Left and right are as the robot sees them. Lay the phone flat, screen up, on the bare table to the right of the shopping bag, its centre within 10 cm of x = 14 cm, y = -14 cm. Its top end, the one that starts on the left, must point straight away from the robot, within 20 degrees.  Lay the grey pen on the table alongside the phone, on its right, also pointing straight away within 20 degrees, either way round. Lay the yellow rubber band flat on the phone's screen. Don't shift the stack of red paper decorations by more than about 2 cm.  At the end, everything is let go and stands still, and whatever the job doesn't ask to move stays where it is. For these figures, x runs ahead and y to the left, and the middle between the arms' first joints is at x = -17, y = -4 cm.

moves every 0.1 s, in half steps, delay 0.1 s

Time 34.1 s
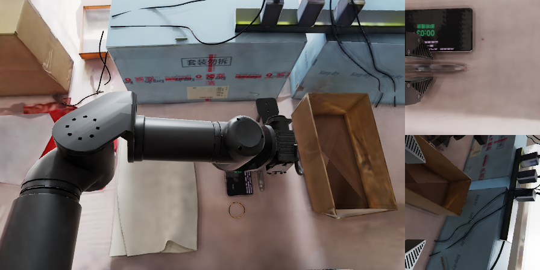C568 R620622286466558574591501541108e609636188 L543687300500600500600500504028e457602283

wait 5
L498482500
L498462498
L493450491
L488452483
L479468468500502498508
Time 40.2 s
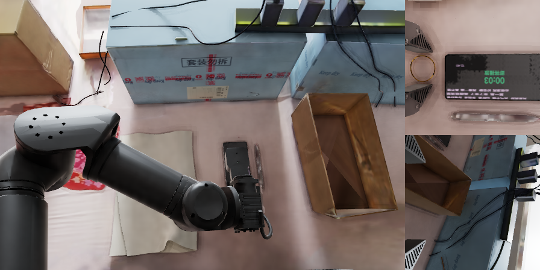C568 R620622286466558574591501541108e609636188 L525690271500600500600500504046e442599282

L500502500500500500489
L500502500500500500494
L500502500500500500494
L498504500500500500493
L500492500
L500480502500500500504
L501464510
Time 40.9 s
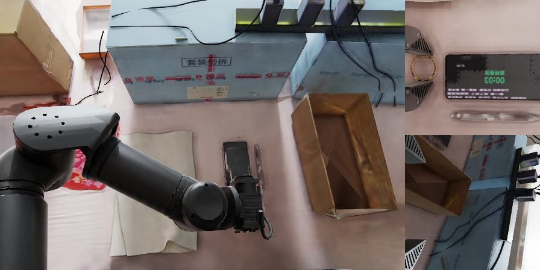C568 R620622286466558574591501541108e609636188 L525688271500600500600500504042e442598283

L500458516500500500490
L501472512
L501490506502500498504
hold
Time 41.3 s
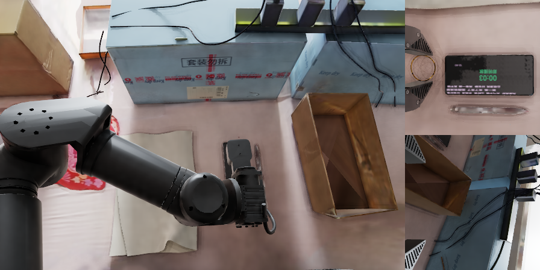C568 R620622286466558574591501541108e609636188 L525683273500600501600500504042e441596283

hold
hold
hold
L500498522
L501498542
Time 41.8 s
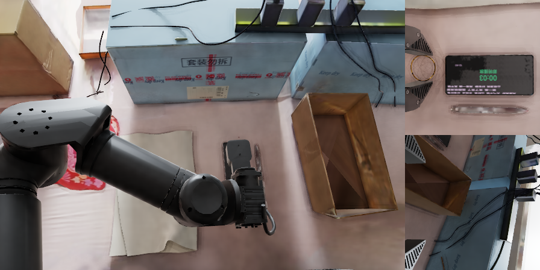C568 R620622286466558574591501541108e609636188 L525683274500600500600500503042e440595283

L505496565
L506494573
L506494577e498504498
L504496555e498512498
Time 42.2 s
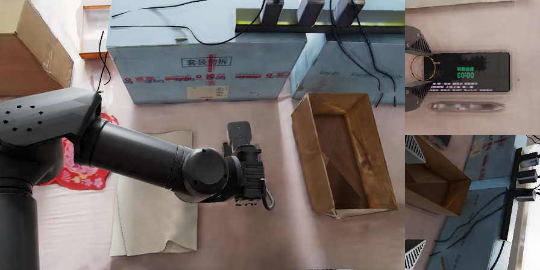C568 R620622286466558574591501541108e609636188 L526682288500600501600500503042e440594283

L503500543
L504500541
L504500537
L505506527
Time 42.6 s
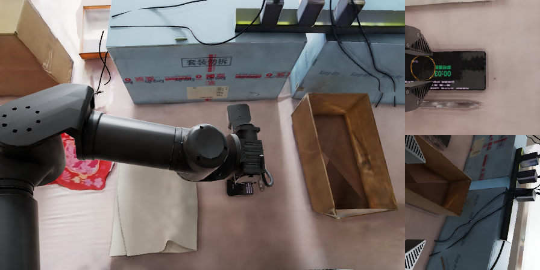C568 R620622286466558574591501541108e609636188 L526682296500600501600500504042e440595283

L506512521e506518497
L502514516e506522497
L503514510498500500490
L501510508
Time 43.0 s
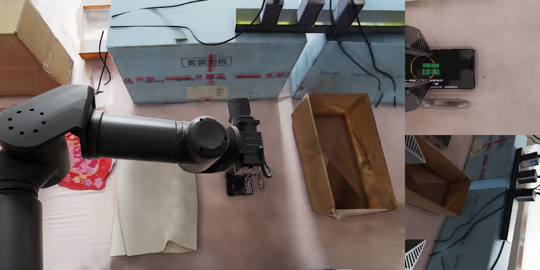C568 R620622286466558574591501541108e609636188 L526684299500600501600500504042e441597283

L504510504500500500504
L504514502
L502516500
L500512500498500500490
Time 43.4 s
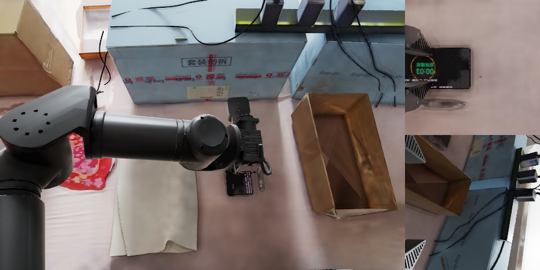C568 R620622286466558574591501541108e609636188 L526686301500600501600500504042e441597283

L500506498
L502504498500500500504
L502502496
L502502496500500500490
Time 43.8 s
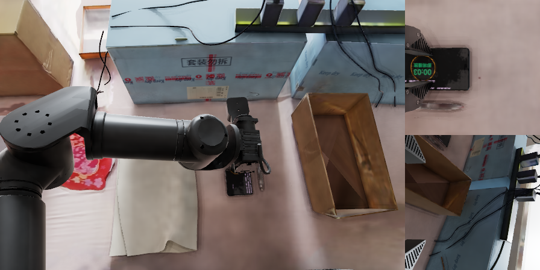C568 R620622286466558574591501541108e609636188 L526687301500600501600500505042e442598283

L502502496
L502502498498502500504
hold
L500500500500500500490
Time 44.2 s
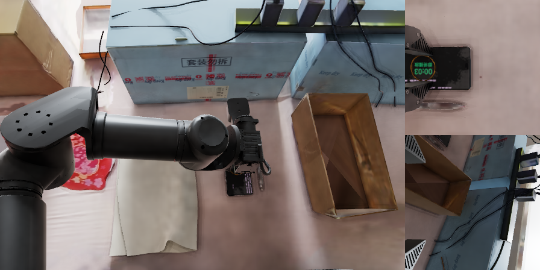C568 R620622286466558574591501541108e609636188 L526687301500600500600500504042e442598283

hold
L500500498500500500520
L500500500500500500520
L500500500500500500516
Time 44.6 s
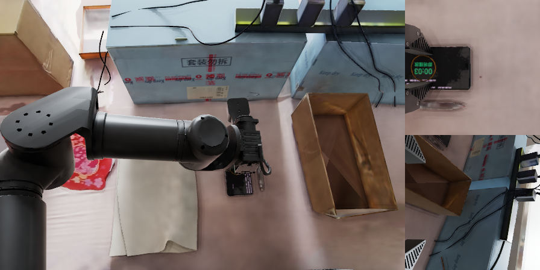C568 R620622286466558574591501541108e609636188 L527687300500600500600500504054e442598283

L500500500500500500506
hold
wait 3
L500482500500500500506
L498464500500500500506
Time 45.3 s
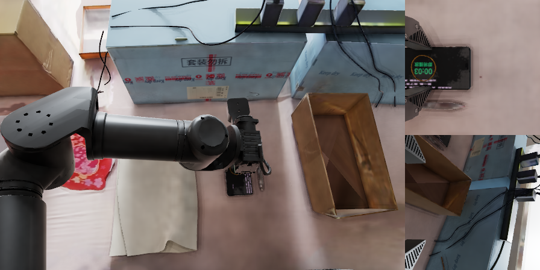C568 R620622286466558574591501541108e609636188 L527687300500600500600500504061e441597283

L494450501500500500512
L490448501502500500510
L484448498502500500516
L479452494500498500512
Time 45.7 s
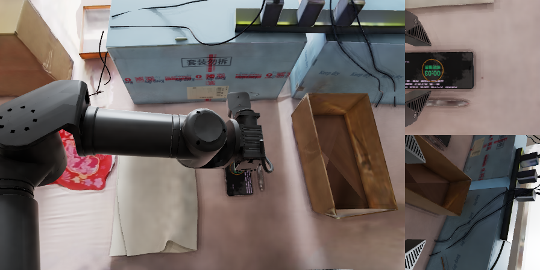C568 R620622286466558574591501541108e609636188 L525677299500600500600500503075e438594283

L477456493500498500516e468486494
L477460491502500500511
L487476494500500498507
L496490500
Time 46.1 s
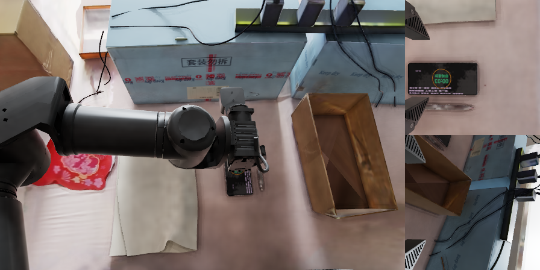C568 R620622286466558574591501541108e609636188 L520670297500600500600500504090e434591282

hold
hold
hold
hold
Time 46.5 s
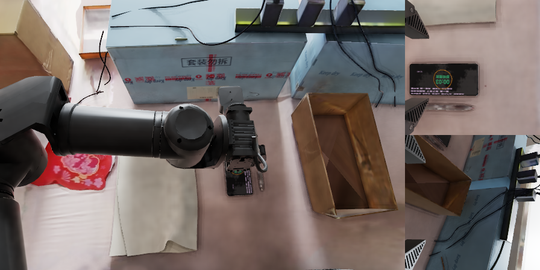C568 R620622286466558574591501541108e609636188 L520670297500600500600500504090e433591282

hold
hold
hold
hold
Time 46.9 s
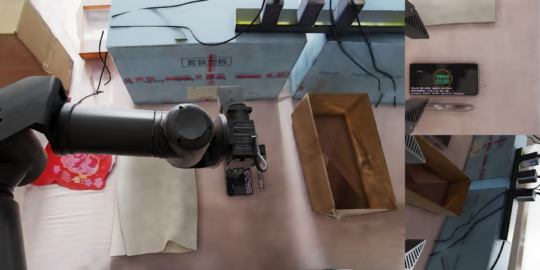C568 R620622286466558574591501541108e609636188 L520670298500600500600500504090e433591282

hold
hold
hold
hold
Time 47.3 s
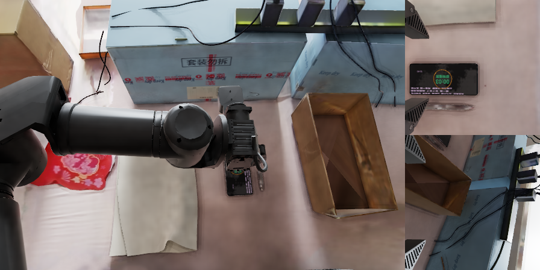C568 R620622286466558574591501541108e609636188 L520670298500600500600500504090e433591282

done
